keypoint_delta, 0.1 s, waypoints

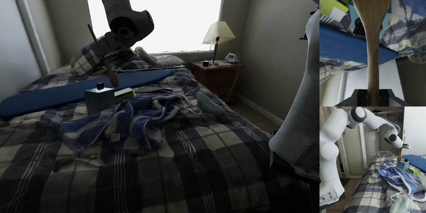R -271 114 768, -83 48 27, -34 -4 -94, 13. Camera 518, 0 46 89, 100 1 0

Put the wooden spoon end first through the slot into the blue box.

R436504537498481512502480539
